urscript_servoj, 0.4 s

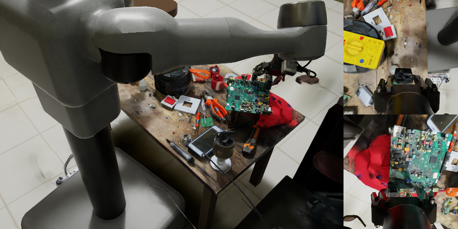R joints 27 48 -93 60 -94 38 30, 608 -262 130, 16 32 -93, -56 81 18, 74. L joints 136 46 -65 -108 -44 24 28, 361 187 108, -3 -17 -98, -99 14 1, 51. Camera -325 -591 947, 52 44 -73, 64 -77 0
servoj([0.4754, 0.8463, -1.6204, 1.0504, -1.6337, 0.6655, 0.5246]) # right
rq_move(39) # right
servoj([2.3782, 0.7942, -1.1401, -1.8811, -0.7708, 0.4167, 0.4963]) # left
rq_move(108) # left

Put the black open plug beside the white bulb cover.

rq_move(159) # right
servoj([2.5855, 0.9253, -1.2190, -1.5296, -0.8797, 0.3481, 0.4888]) # left
rq_move(226) # left
